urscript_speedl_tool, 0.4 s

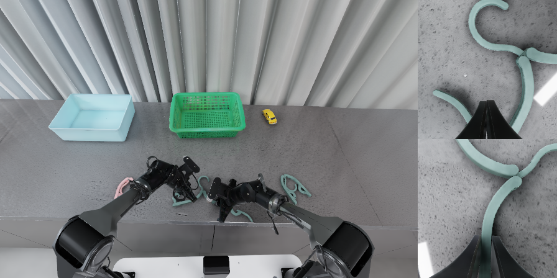R 48 773 303, -43 89 17, 33 -2 94, 9. L -76 744 349, 23 95 19, 68 -2 -73, 0. Camera 788, 1 78 63, 100 -2 0

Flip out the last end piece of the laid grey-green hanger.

speedl(in_tool([0.000, 0.000, 0.000, 0.00, 0.00, 0.00]), a=5) # right
rq_move(255) # right
speedl(in_tool([-0.017, -0.005, 0.061, 0.00, -0.02, -0.01]), a=5) # left
rq_move(255) # left
